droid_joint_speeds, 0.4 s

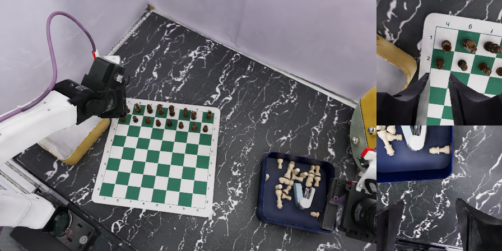R joints 7 100 88 -61 -4 -9, 355 -253 157, 31 10 -95, 31 -95 0, 69. L joints 4 87 55 -29 -17 -26, 328 361 80, 45 32 -84, 57 -82 -1, 25. Camera 143 -8 768, 33 22 -92, 54 -84 -1

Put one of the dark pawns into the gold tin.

[0.00, 0.00, 0.00, 0.00, 0.00, 0.00, 0.25, 0.01, 0.14, -0.22, 0.37, 0.01, 0.01, 0.74]
